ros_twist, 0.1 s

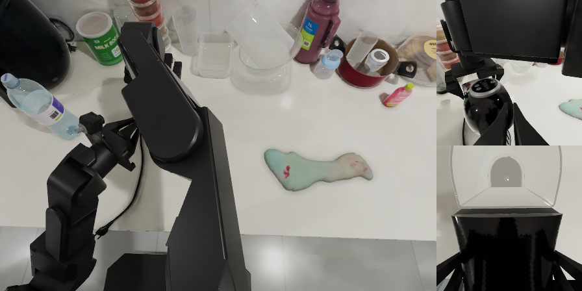R 628 -1 195, -3 3 -100, 1 -100 -3, 95. L 457 -9 306, 85 -50 -18, -51 -86 0, 7. Camera 212 -191 761, 39 3 -92, 3 -100 -2

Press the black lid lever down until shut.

right_twist: {linear: {x: -0.003, y: 0.015, z: 0.012}, angular: {x: 0.00, y: 0.00, z: 0.00}}
right_gripper: {position: 0.054}
left_twist: {linear: {x: 0.013, y: -0.002, z: -0.012}, angular: {x: 0.00, y: 0.06, z: -0.01}}
left_gripper: {position: 0.007}
